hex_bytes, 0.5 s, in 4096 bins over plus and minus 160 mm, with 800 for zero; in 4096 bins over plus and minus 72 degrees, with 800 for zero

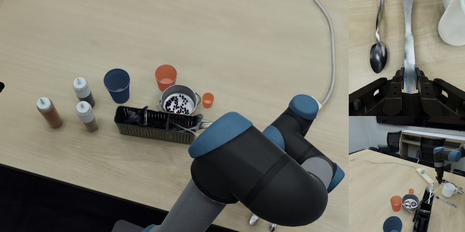R 316 1326 404, -10 95 -28, -90 4 43, 18. Camera 1360, 0 92 40, 100 0 0

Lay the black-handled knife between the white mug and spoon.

7FA8037F780B7FC806FFB
